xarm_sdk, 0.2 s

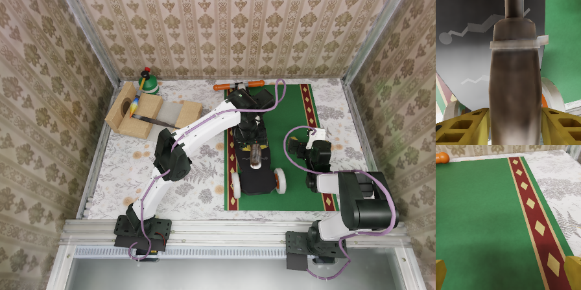R 377 -287 82, 90 -1 -43, -2 -100 -1, 93. L 289 -78 159, -6 -29 -96, 9 -95 28, 37. Camera -149 -9 938, 48 7 -87, 10 -99 -3
right.set_servo_cartesian([376.8, -286.9, 81.7, -178.8, -64.4, -2.2])
right.set_gripper_position(850)
left.set_servo_cartesian([288.8, -77.8, 159.4, 163.5, 4.5, 4.0])
left.set_gripper_position(339)

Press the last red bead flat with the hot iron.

right.set_servo_cartesian([376.8, -287.1, 81.7, -178.8, -64.4, -2.3])
left.set_servo_cartesian([287.7, -74.9, 153.6, 164.6, 5.4, 4.1])
left.set_gripper_position(0)
